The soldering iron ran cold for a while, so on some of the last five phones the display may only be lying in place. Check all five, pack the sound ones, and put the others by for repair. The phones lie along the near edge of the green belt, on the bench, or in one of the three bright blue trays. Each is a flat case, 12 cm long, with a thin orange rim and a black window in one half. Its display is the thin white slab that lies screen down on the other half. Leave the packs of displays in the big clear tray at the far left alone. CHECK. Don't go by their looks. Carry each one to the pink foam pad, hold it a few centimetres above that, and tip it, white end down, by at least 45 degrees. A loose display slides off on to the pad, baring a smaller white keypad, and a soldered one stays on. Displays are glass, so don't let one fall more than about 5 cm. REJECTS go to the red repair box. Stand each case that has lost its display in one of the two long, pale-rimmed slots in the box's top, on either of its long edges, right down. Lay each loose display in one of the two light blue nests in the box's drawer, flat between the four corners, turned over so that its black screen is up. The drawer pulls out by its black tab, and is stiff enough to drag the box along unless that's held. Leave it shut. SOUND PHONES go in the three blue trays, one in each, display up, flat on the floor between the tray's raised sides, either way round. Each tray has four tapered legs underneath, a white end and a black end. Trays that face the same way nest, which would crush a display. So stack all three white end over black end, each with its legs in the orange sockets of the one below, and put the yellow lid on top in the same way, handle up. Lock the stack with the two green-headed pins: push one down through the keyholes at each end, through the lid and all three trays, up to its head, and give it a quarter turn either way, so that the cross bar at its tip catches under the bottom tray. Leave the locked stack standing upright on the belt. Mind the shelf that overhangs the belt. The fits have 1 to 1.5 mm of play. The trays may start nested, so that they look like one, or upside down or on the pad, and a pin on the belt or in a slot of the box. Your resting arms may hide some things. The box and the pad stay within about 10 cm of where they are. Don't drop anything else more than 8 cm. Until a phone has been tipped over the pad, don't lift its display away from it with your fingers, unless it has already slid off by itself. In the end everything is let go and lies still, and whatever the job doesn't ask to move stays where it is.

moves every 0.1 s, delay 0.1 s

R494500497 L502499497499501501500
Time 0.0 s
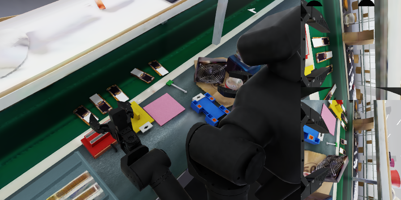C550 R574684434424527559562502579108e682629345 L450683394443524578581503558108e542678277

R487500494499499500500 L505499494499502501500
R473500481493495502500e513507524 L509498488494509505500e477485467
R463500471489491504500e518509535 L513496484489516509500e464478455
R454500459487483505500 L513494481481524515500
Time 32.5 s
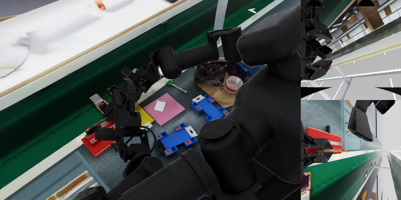C550 R453697388435548441433500574008e579641435 L472651397479476595555417492072e472630273

R498504499
R500507500
R500508499
R500505499
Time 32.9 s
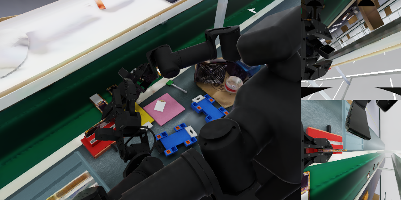C550 R452698387436551442432499574008e577639434 L472651397479476595555417492072e472630273

R501505500
R502504501
R502504500
R502504500
R502504500
R502504500
R502504500
R502504501500501499514
R502504500500501499513
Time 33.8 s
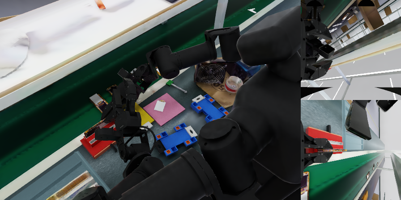C550 R451698387436551442432499574009e577640434 L472651397479476595555417492072e472630273

R501503500500500499511
R498496501
R498496501
R498497500
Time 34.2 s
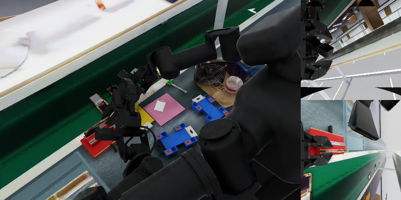C550 R452700387437552442433500574020e577640434 L472651397479476595555417492072e472630273

R499498500
R499498501
R502497503
R505495505
R512490511
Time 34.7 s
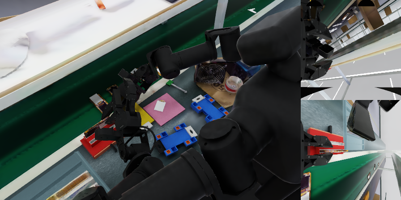C550 R453699387437551442432500574020e578639435 L472651397479476595555417492072e472630273

R517486516
R517485517 L498510493498500501500
R516487514 L496521486495499503500
R510490505500500500511 L493539474479496509493
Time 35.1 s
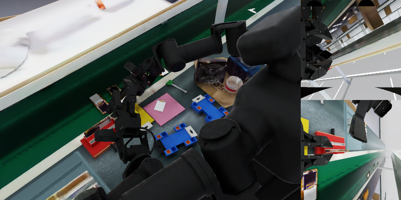C550 R458694393436551442433500574020e583637441 L471653395479477595556418493072e473629271

R504493500501500499511 L492549466465494514493
R500494493501500499527 L488550461462493516482
R498494491501500499522 L490546463463493517485
R497495488501500499533 L490544465464493516477
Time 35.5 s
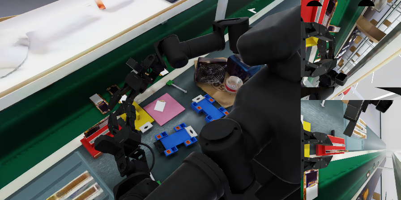C550 R460691393437553443433499574039e585635443 L469673381472519594570437534060e480618257

R496494488501500499524 L490542466465494515484
R497496489501499499523 L490540468464495517484
R497498490501499499514 L490542468462494518491
R498503493500500499508 L494531481475496512495
